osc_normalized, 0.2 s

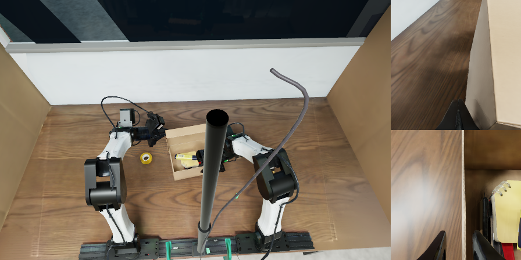R 299 -34 87, -14 71 -69, 98 18 -1, 24. L 423 107 196, 27 -89 -37, -96 -29 3, 0. Camera -119 28 1008, 56 -4 -83, -5 -100 1

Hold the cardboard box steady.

[0.007, 0.003, 0.091, 0.007, -0.011, 0.000, 0.48, -0.002, 0.000, 0.003, 0.001, 0.005, 0.000, 0.99]
